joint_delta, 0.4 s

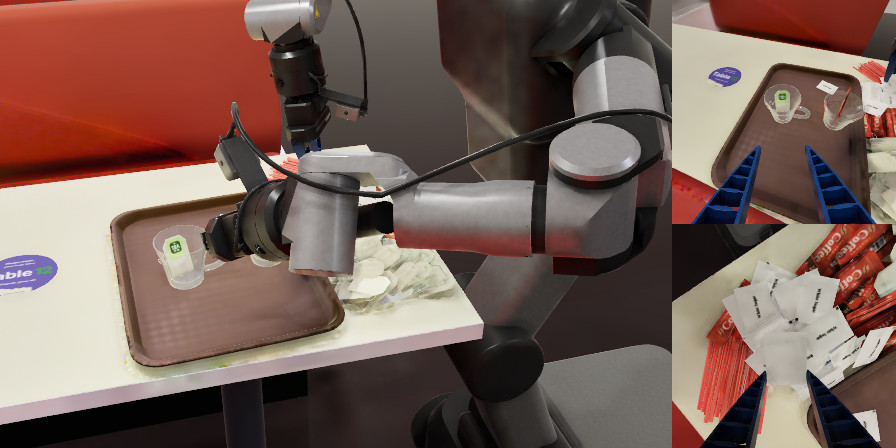R joints -69 -82 75 -123 88 -71 -2, 260 -225 61, -15 9 -98, 49 87 0, 42. L joints -49 71 -46 -93 -51 -44 -26, 458 126 169, 30 -79 -53, -93 -36 1, 46. Camera 545 1001 739, -22 -82 -53, -97 26 0

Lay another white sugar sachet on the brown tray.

R463488525493479504499491 L500500500500500500500501
